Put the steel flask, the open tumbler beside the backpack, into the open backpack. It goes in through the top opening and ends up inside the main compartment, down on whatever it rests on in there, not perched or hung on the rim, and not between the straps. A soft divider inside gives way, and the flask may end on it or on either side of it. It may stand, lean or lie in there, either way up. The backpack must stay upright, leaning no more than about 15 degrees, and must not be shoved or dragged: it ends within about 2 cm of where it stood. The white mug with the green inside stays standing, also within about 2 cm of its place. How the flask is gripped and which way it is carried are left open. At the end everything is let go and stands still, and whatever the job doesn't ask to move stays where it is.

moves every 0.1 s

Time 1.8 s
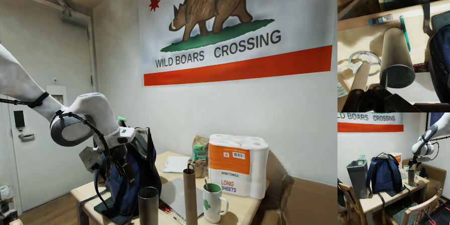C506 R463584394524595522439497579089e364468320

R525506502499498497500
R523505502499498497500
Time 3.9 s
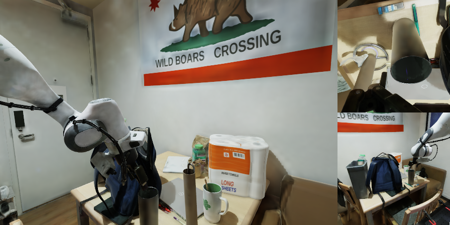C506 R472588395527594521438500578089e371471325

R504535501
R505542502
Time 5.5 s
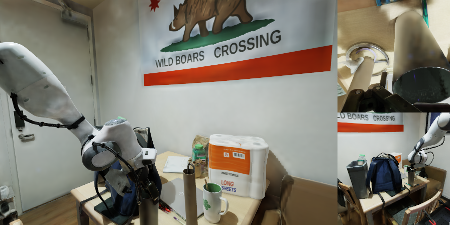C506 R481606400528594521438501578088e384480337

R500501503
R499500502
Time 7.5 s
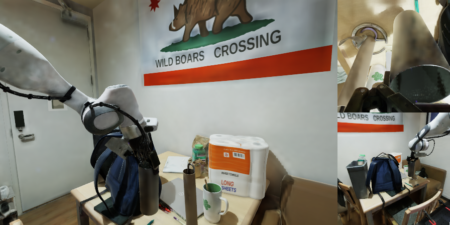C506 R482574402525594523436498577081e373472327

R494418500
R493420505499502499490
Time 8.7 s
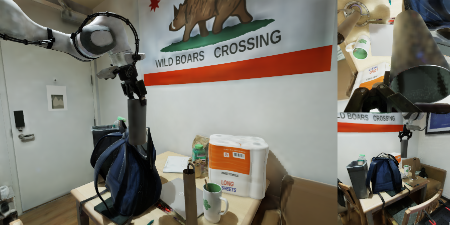C506 R468513425524594524434497575081e367470326

R508474519498504497490
R512489508498505497490
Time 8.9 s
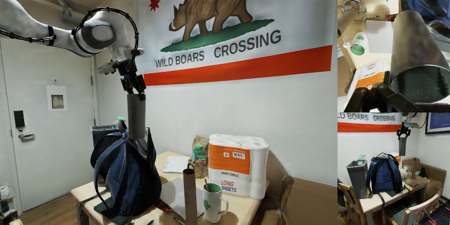C506 R468509428524594524434497575081e368471328

R513495501498505497490
R511495499498505497490
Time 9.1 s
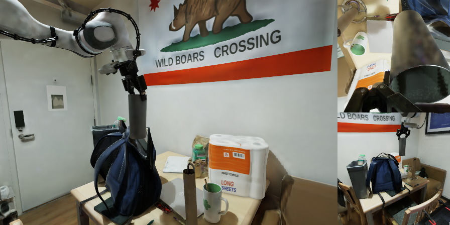C506 R469510429524594524435498576081e369471329

R509494498498504497490
R507493498499503498490
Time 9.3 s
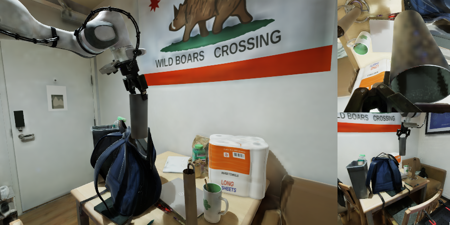C506 R470509428526594522436499577081e369472330

R504495499
R502498500
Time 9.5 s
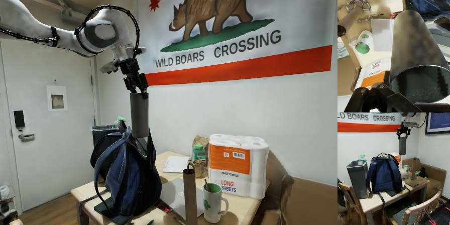C506 R471508428526594522437500578081e370472330

hold
hold
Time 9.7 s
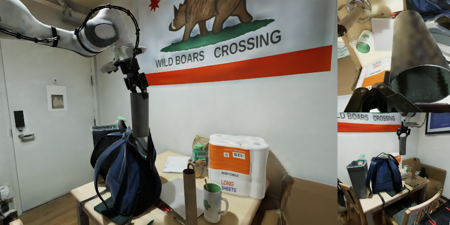C506 R471508428527594522437500578081e370472330

hold
hold
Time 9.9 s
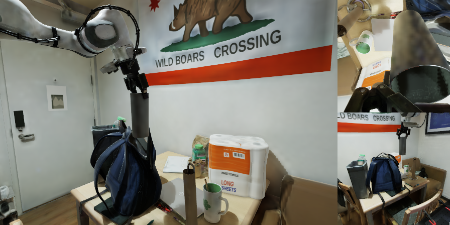C506 R471508428527594522437500578081e370472331

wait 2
R496498514
R493495529500501500490
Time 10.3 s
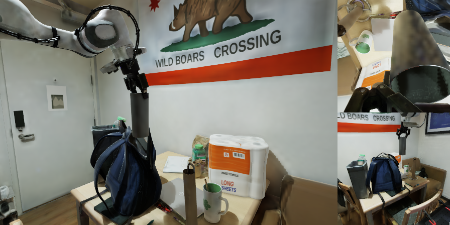C506 R471508429527594522437500578081e370472331

R493495531
R493494539
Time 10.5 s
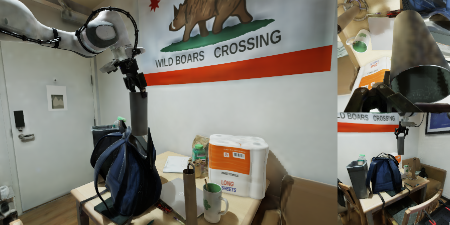C506 R469507434527594521438500578081e371473334

R495494543500502500490
R496494541
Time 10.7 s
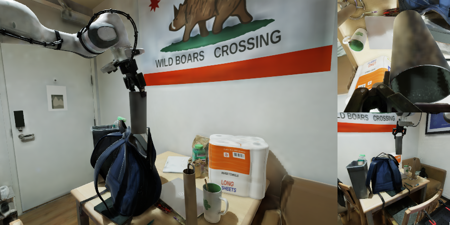C506 R467506440527594521438500579081e373475337

R497493544
R497493547
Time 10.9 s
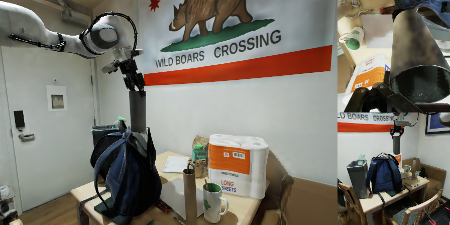C506 R466506445527594521439500579081e375478342

R498493543500502500490
R498501544
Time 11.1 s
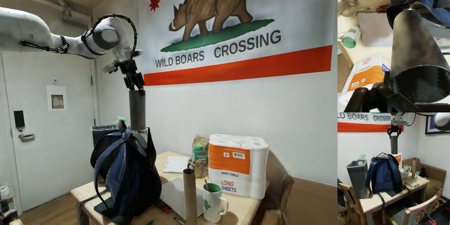C506 R464505451527594520439501579081e377482347

R499510545
R501512539
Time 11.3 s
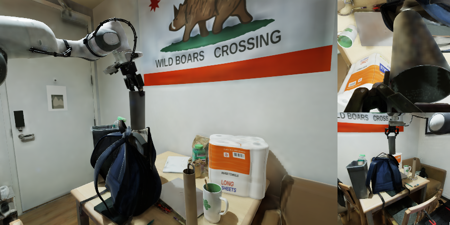C506 R463506457527594519440501580081e379486353

R503524528
R505533517
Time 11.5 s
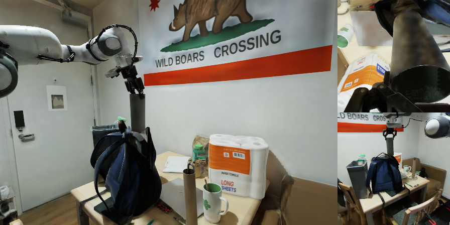C506 R463510462527594519440501580081e380490356

R505533508502501500490
R504538503
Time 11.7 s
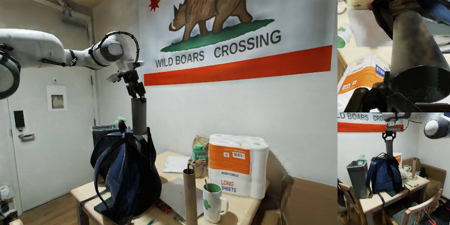C506 R464516464528594519440501580081e381490357

R501542498
R498539494
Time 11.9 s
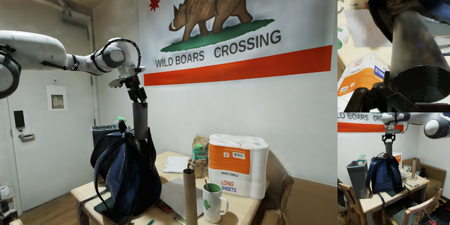C506 R465522466528594519441501580081e380490356

R496541490
R495542488
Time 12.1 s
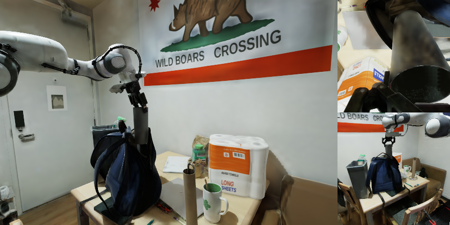C506 R465528466528594519441501580081e380489355

R495538488
R495541488
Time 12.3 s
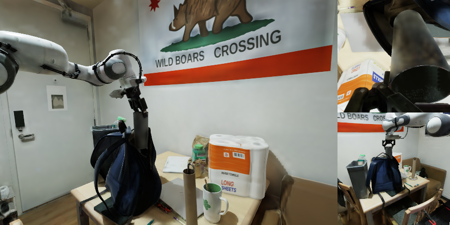C506 R465535466527594519441501580081e379488355

R495540488
R495538488
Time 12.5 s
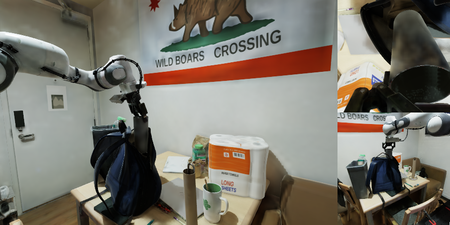C506 R465541466527594519440501580081e379487354

R496527488
R496522488
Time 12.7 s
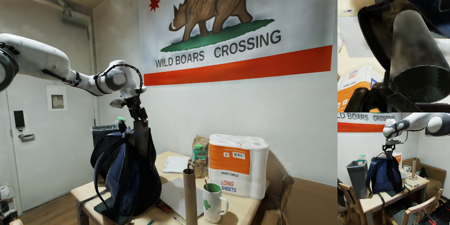C506 R465546466527594519440501580081e379487354

R496517488
R496516488
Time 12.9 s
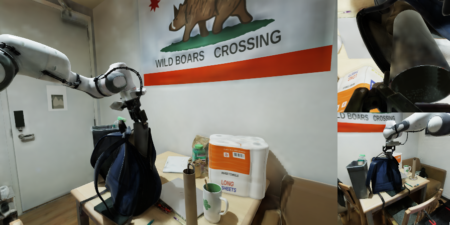C506 R465549466527594519440501580081e379487354

R497515488
R497513488
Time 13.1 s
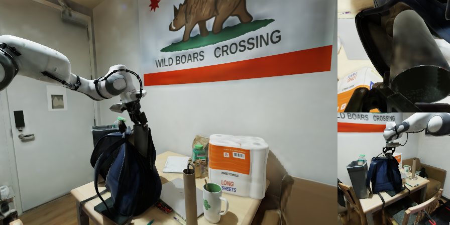C506 R464551466527594519440501580081e379487354

R497511489
R497509489
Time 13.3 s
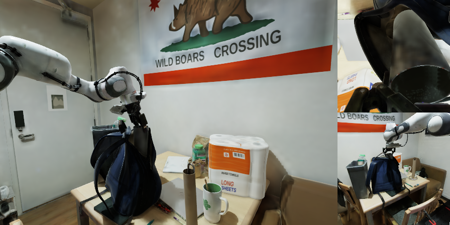C506 R464553466527594519440501580081e379487354

R497508489
R497509490
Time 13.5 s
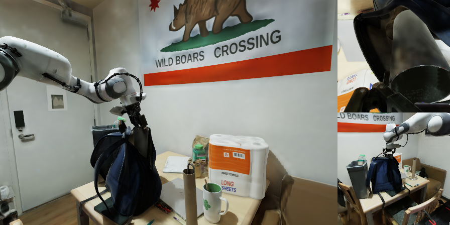C506 R464554466527594519440501580081e379487354

R498506490
R498504490
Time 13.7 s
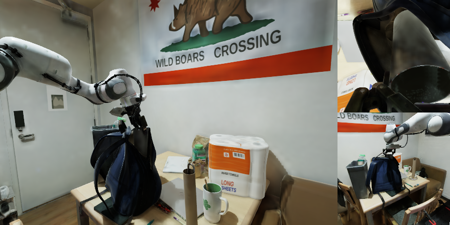C506 R464555466527594519440501580081e379487354

R498501490
R498500490
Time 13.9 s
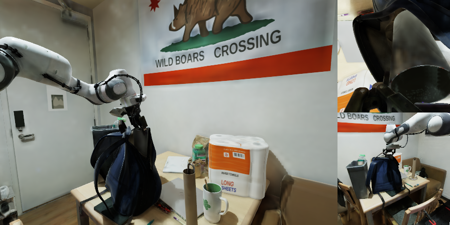C506 R464556466527594519440501580081e379487354

R498500490
R498500490
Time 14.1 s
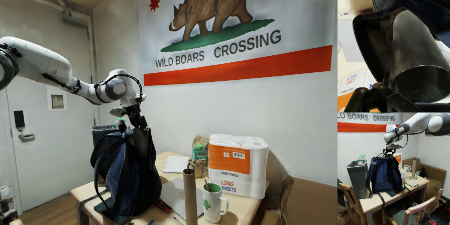C506 R464555466528594520440501580081e379486353

R497501490
R497502491
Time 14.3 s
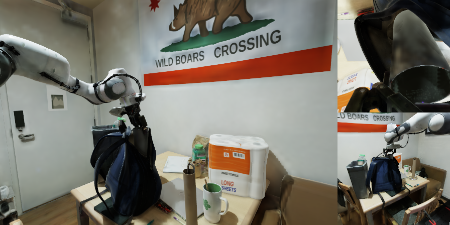C506 R465554464528594521441500580081e378485352

R497504494
R497506497
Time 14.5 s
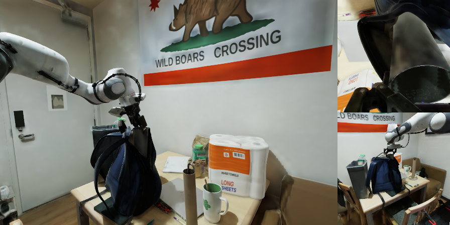C506 R464554463528594521441500581081e378484351

R497505500
R498504502
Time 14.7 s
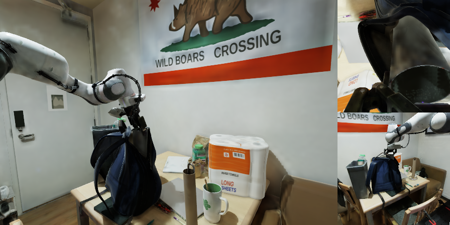C506 R464555462528594520441500580081e378484351

R499501503
R500500503
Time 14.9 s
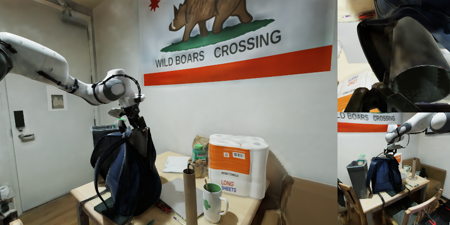C506 R464556463528594520440500580081e378484351

R501500503
R501500502
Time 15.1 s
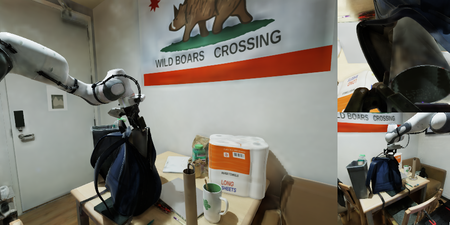C506 R463556463527594520440500580081e378484351

R502500502
R502500502
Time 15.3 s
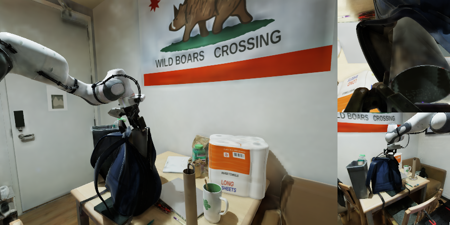C506 R463556463527594520440500580081e378484351

R502500502
R502500502
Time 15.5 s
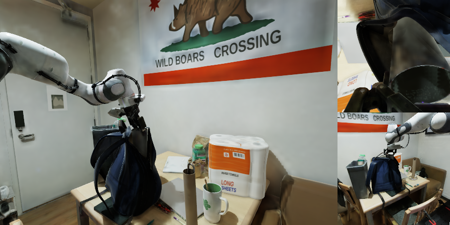C506 R463556463527594520440500580081e378484351

R502500502
R502500502
R502500502
R501500502500500500514
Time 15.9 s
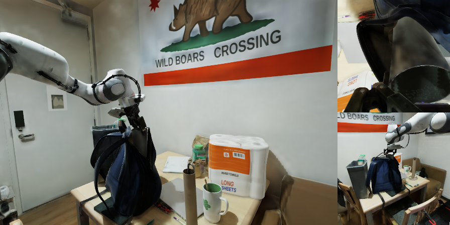C506 R464555463528594520441500580081e378484351

R501500502500500500507
R499494500500500500507
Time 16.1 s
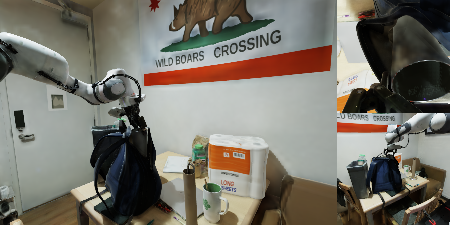C506 R464555463528594521441500580087e378484351

R497488498
R492480494
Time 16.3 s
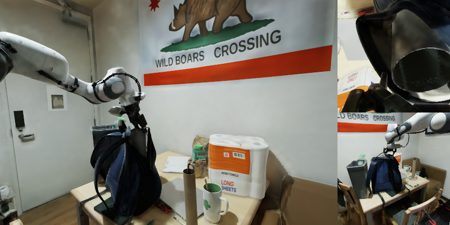C506 R464553464529593522441499580088e378484351

R487473489
R481461485
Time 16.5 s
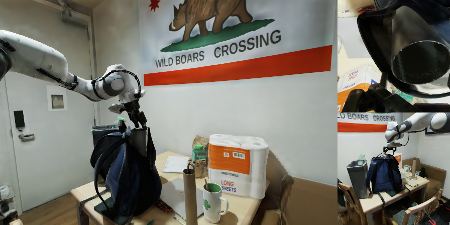C506 R464548464529593522441499581088e377483350

R477452481
R474445479
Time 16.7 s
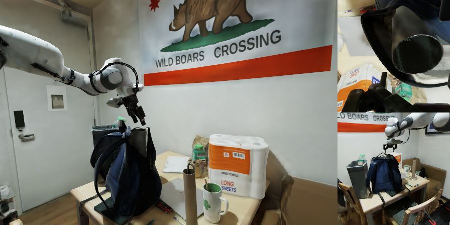C506 R462541462529593522441499581088e376481348

R473442478
R478461482
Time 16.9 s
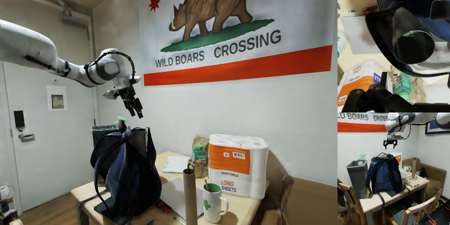C506 R459531460529593522441499581088e374479345

R483481487
R489499492
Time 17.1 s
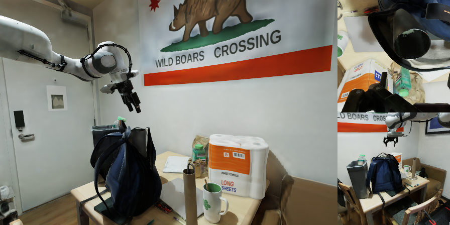C506 R458526459529593522441499581088e372478344

R492508495497499502500
R492510495497499502500
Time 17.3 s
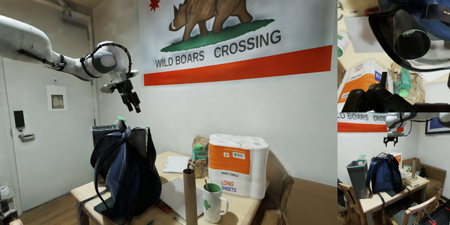C506 R458526458529593522441499581088e372478344

R493509496
R494507497
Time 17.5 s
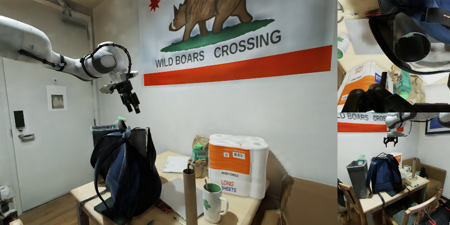C506 R457527458528594521441500581088e372478344

R495505498
R497503498
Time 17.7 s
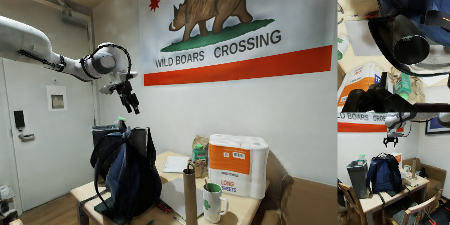C506 R456528458528594520441500580088e372478344

R499501497
R500500497
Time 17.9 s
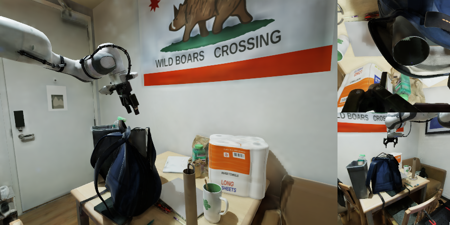C506 R456529458527594520441500580088e372478344

R500499497
R500499498
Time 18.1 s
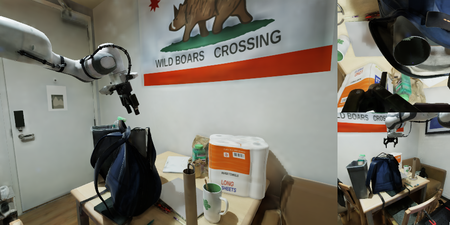C506 R456529458528594520441501581088e372478344

R499498499
R498498499
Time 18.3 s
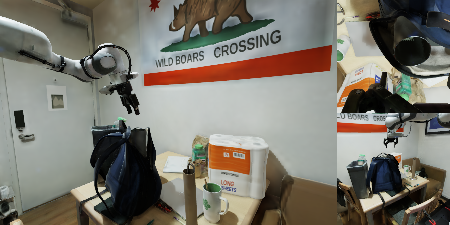C506 R456529458528594520441501580088e372478344

R498498499
R498499499
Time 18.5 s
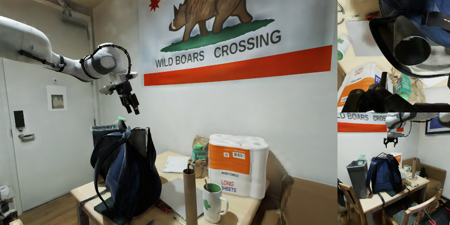C506 R456528458528594520440501580088e372478344

hold
hold
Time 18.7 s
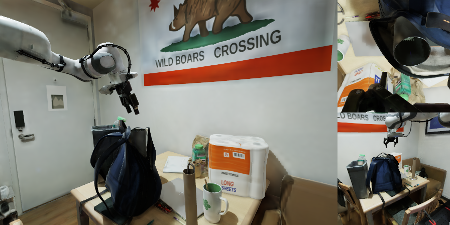C506 R456528457527594520440501580088e372478344

hold
hold
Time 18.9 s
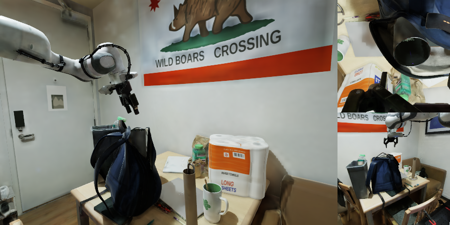C506 R456528457527594520440500580088e372478343

hold
hold
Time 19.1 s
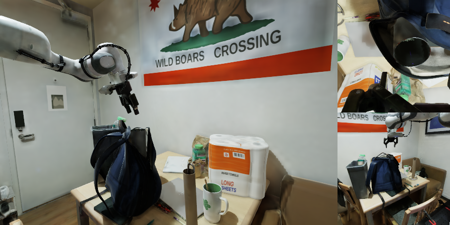C506 R456528457527594520440500580088e372478343

hold
hold
